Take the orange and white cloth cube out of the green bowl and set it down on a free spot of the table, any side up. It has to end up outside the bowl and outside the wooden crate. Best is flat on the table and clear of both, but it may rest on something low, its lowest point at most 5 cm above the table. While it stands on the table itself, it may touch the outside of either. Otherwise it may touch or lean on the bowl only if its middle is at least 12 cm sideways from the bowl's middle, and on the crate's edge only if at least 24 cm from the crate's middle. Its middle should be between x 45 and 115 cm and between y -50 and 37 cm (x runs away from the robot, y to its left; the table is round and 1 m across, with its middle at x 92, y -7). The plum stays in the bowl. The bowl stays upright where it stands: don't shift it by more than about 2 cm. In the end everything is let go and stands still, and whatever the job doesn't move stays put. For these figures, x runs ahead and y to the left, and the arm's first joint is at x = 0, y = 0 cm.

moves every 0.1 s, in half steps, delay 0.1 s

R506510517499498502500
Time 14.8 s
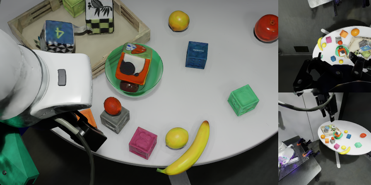C563 R478651320523595519427504568084e368567237

R513520535497496503500
R520530556496494505500
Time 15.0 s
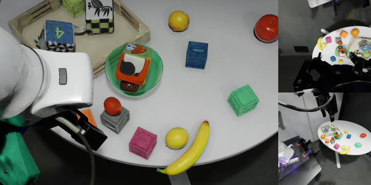C563 R478652321523596519427504568084e370566238

R523532564496494505500
R522526557496494505500
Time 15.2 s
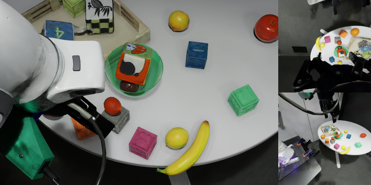C563 R480655327520596518425504566084e376563243

R522528555495492507500
R522528557495490507500
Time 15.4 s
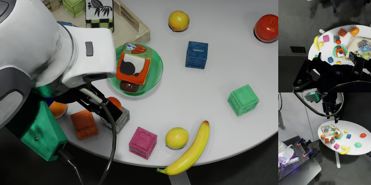C563 R482658333518597516423504564084e382561249

R522532561495490507500
R524532562493490508500
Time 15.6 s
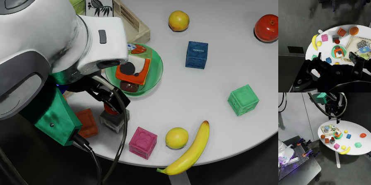C563 R484661339515598515421503561084e388560255

R524532562492490510500
R524530562494490511500
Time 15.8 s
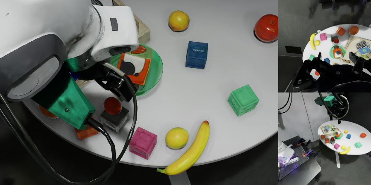C563 R486665345512598513419502558084e394559263

R522530561495488509500
R522530557492488510500
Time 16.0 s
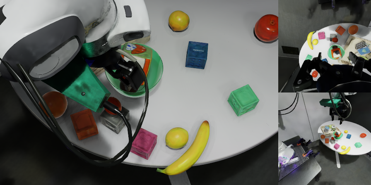C563 R489668352509599511416501555084e400560271

R521530559492488510500
R524532562492488510500
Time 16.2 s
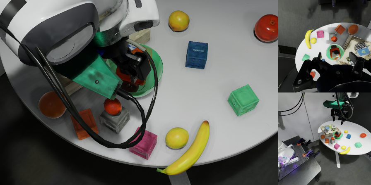C563 R490671357505600509414500551084e404561278

R522532561492488510500
R521530559492488510500
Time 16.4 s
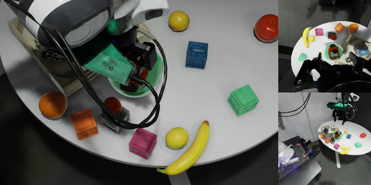C563 R493675363501600506412498547084e409564286

R520532561492488510500
R521534559492488510500
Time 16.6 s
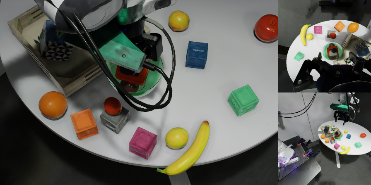C563 R495678369498600503410497543084e413567293

R521534559492488510500
R524536558494490511500
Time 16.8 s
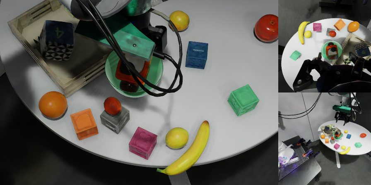C563 R496682375495600500408495539084e417572300

R522538555494490511500
R522538555492490510500
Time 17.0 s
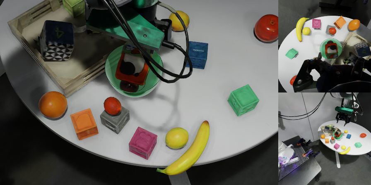C563 R499686381491600497407493536084e421577307

R520542556493490508500
R518542556493490508500
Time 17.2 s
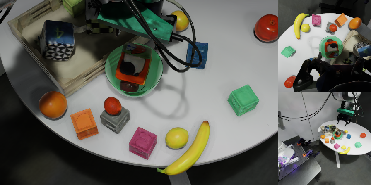C563 R500691386489599494406491533084e426584312

R518544551495490509500
R515544542495492507500
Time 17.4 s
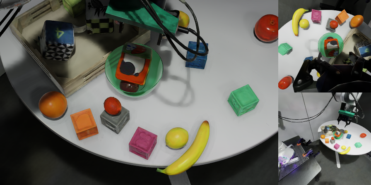C563 R502695392486599491405489529084e429591317

R512538532498496506500
R508532520499496504500
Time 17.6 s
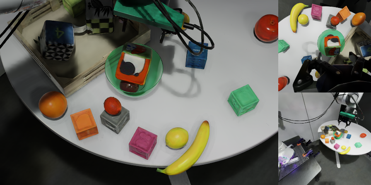C563 R503700396485598490405488527084e433598321

R506524517
R505520515497498501500
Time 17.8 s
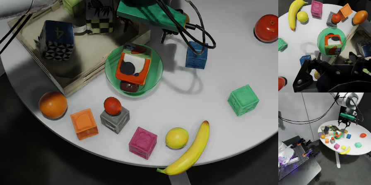C563 R504703398484598489404487526084e434602323

R501512509
R501510504497498501500
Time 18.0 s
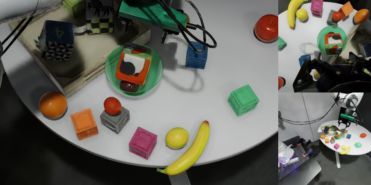C563 R504705399483598488404487525084e435605324

R500512500
R501516503
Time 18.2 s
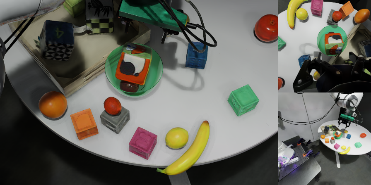C563 R504706399483598488404487525084e436606324

R501518503499498502500
R501514503
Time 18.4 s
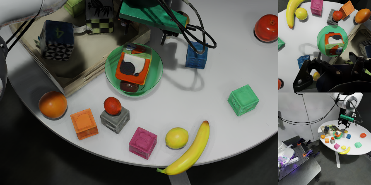C563 R504708399483598487404486525084e436607325

R502510501
R502504501
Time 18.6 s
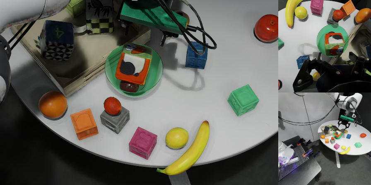C563 R504709399482598487404486524084e436609325

hold
hold
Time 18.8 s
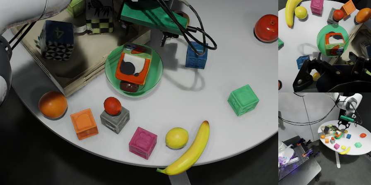C563 R504710399482598487404486524084e437609325

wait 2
R491514495
R481526487500496500500
R476546483500494500500
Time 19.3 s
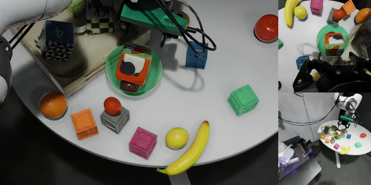C563 R503711399482597487404485524084e436609325

R480550484501494498500
R490536492
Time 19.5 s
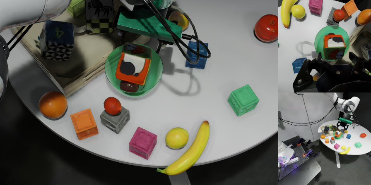C563 R501716397482597486403485521084e436608325

R494530493
R495526496
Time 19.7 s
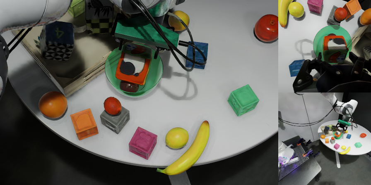C563 R500720396483598487403486520084e435608325

R493532495
R497528497
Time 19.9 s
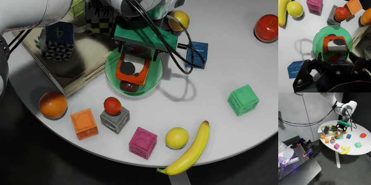C563 R500723396483598486403486520084e435608325

R496516499
R496512499
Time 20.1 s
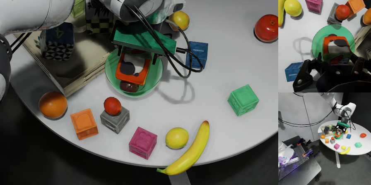C563 R499726396483598486403486520084e436609326

R496514499
R497516497
